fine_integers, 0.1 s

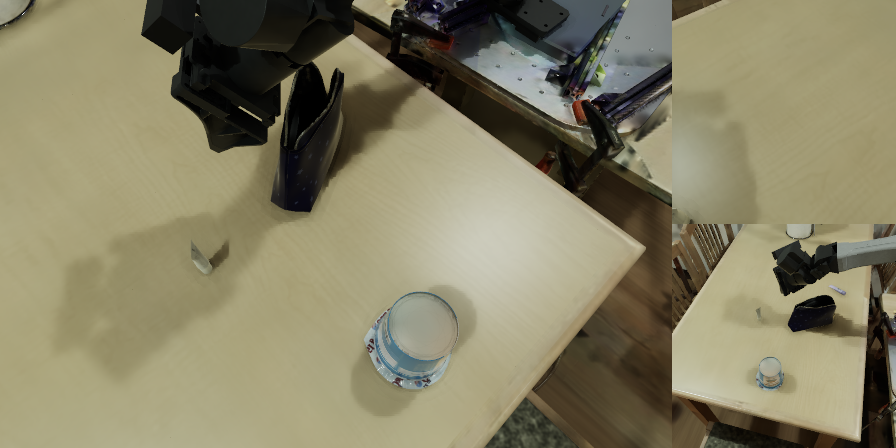R 549 3 151, 60 -51 -62, -62 -78 3, 42. Camera 656 320 542, -28 -34 -90, -75 66 -2
54945,297,15063,24363,-8319,11605,4214

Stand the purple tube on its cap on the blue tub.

52597,-1258,17547,25734,-8597,11042,4134
